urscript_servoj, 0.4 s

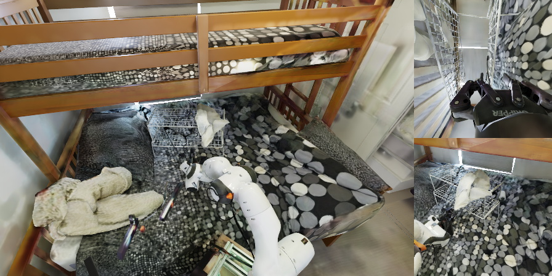R joints 67 57 2 -82 -143 125 63, 777 -412 162, 62 -79 -3, -2 2 -100, 60. Camera 73 351 1192, 45 -60 -66, -81 -59 -2
servoj([1.1696, 0.9869, 0.0346, -1.4303, -2.4875, 2.1808, 1.1010])
rq_move(83)

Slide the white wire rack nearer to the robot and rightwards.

servoj([1.1501, 1.0595, 0.0344, -1.3087, -2.4950, 2.2348, 1.0805])
rq_move(82)
